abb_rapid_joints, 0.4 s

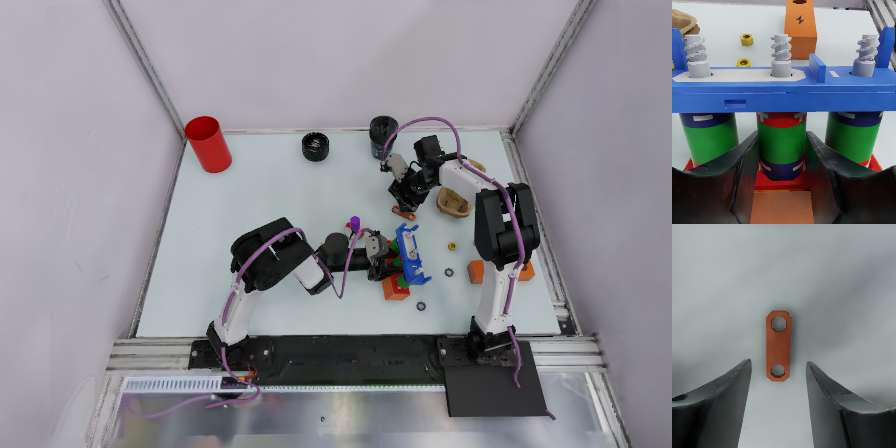R joints 14 116 84 -36 -20 -41, 421 -161 59, 26 42 -87, 86 -51 1, 46. L joints -52 123 41 77 33 2, 221 -122 77, 9 -99 -5, -100 -10 0, 36. Camera -183 30 969, 51 1 -86, 0 -100 -2
T_ROB_R: MoveAbsJ [13.8,116.3,84.4,-36.0,-20.3,-41.1], vmax, fine, tool0;
T_ROB_R: g_MoveTo 46.0;
T_ROB_L: MoveAbsJ [-52.4,122.5,41.3,77.1,32.7,1.6], vmax, fine, tool0;
T_ROB_L: g_MoveTo 35.9;

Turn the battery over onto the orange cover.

T_ROB_R: g_MoveTo 46.1;
T_ROB_L: MoveAbsJ [-54.2,122.9,45.9,72.5,31.6,1.7], vmax, fine, tool0;
T_ROB_L: g_MoveTo 19.8;
